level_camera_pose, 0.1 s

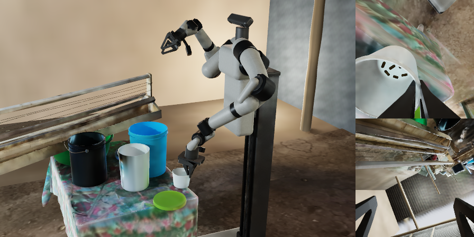R -71 391 2061, -74 60 -30, 1 -43 -90, 89. L 52 852 1619, -8 100 4, 90 9 -43, 5. Camera 912, 0 34 94, 100 0 0
R482598765426560470501457410089 L513713655492600504590509457005

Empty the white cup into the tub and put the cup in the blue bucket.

L513712654492600504590509458000
